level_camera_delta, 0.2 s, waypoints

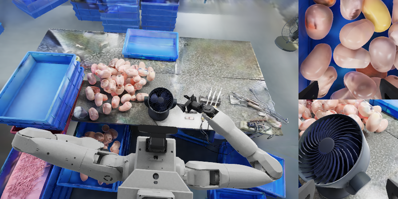R 251 992 564, -66 43 62, 68 -1 74, 83. L -352 1361 245, -9 99 -14, -99 -10 -3, 71. Camera 1304, 2 87 50, 100 -2 0

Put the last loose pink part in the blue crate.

R500500500500500500501 L497470525503499501506
